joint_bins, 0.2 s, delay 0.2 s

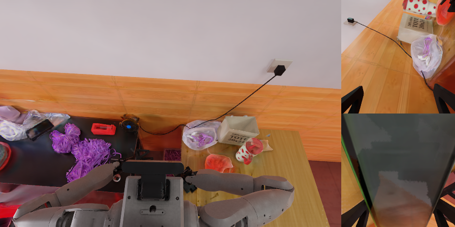R joints -37 -63 92 133 85 39 56, 254 -139 -8, 18 12 -98, -60 80 0, 79. L joints -3 62 -45 -119 -46 -24 -24, 347 68 145, 34 -93 11, -18 -18 -97, 89. Camera 27 -42 1232, 49 -1 -87, 1 -100 2

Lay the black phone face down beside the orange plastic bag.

127 113 122 129 129 119 92 188 130 121 124 128 118 129 131 255
